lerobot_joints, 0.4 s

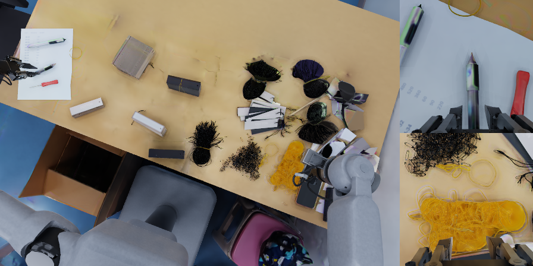R joints 91 40 -138 91 43 -13 -69, 446 -403 152, 0 4 -100, 99 -10 0, 39. L joints 123 17 -56 -47 -60 1 67, 445 667 27, 31 -28 -91, -66 -75 0, 26. Camera 337 -68 1137, 10 3 -99, 36 -93 0
{"right_j1.pos": 91.3, "right_j2.pos": 39.8, "right_j3.pos": -138.4, "right_j4.pos": 91.2, "right_j5.pos": 43.4, "right_j6.pos": -12.8, "right_j7.pos": -68.9, "right_grip.pos": 44, "left_j1.pos": 122.9, "left_j2.pos": 16.7, "left_j3.pos": -56.3, "left_j4.pos": -47.1, "left_j5.pos": -60.3, "left_j6.pos": 1.5, "left_j7.pos": 67.1, "left_grip.pos": 29}

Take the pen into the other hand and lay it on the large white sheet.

{"right_j1.pos": 91.3, "right_j2.pos": 39.8, "right_j3.pos": -138.4, "right_j4.pos": 91.2, "right_j5.pos": 43.4, "right_j6.pos": -12.8, "right_j7.pos": -68.9, "right_grip.pos": 46, "left_j1.pos": 100.0, "left_j2.pos": 11.6, "left_j3.pos": -52.1, "left_j4.pos": -54.0, "left_j5.pos": -42.6, "left_j6.pos": 12.7, "left_j7.pos": 75.1, "left_grip.pos": 29}
